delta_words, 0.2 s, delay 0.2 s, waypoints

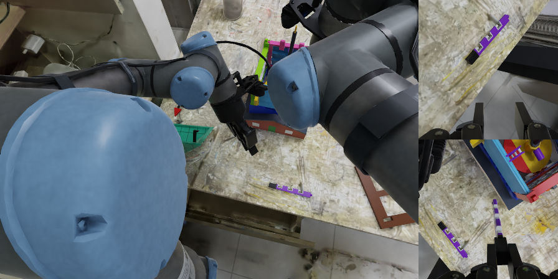R 157 502 342, -3 99 10, 78 -4 63, 11. L 22 699 275, 35 80 -49, 43 -61 -67, 28. Camera 885, -12 91 40, 99 13 0

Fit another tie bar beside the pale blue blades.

R right 8 up 8 away 19 tipnear 2 cw 8 tipleft 1 close 11 L right 4 down 12 near 7 tipaway 6 cw 5 tipright 5 open 1
